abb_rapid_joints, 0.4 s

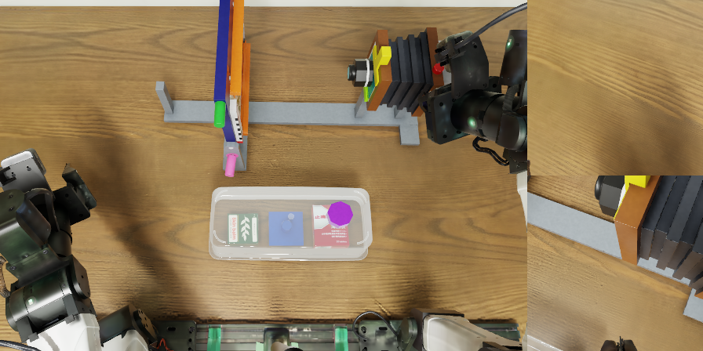R joints -3 78 89 -64 -18 -18, 341 -216 308, 57 28 -77, 36 -93 -7, 0. L joints 27 38 37 -28 3 2, 244 370 226, 79 37 -50, 42 -91 -1, 70. Camera 22 31 890, 33 -1 -94, 0 -100 1
T_ROB_R: MoveAbsJ [-2.6,78.4,89.2,-64.2,-17.8,-18.2], vmax, fine, tool0;
T_ROB_R: g_MoveTo 0.0;
T_ROB_L: MoveAbsJ [27.1,37.8,36.6,-27.8,2.7,1.6], vmax, fine, tool0;
T_ROB_L: g_MoveTo 69.6;

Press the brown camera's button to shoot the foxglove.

T_ROB_R: MoveAbsJ [-2.9,103.0,131.7,-87.7,-2.2,-4.5], vmax, fine, tool0;
T_ROB_L: g_MoveTo 69.9;
